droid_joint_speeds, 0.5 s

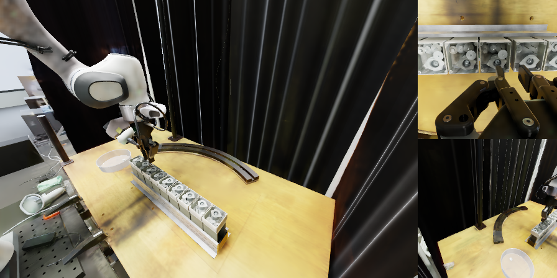R joints -2 2 -2 -146 1 149 -7, 451 -24 160, 0 2 -100, -6 100 2, 27. Camera 250 -518 501, 65 58 -48, 66 -75 -2

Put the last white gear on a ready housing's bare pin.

[0.27, 0.09, 0.27, 0.11, -0.02, -0.02, 0.56, 0.70]
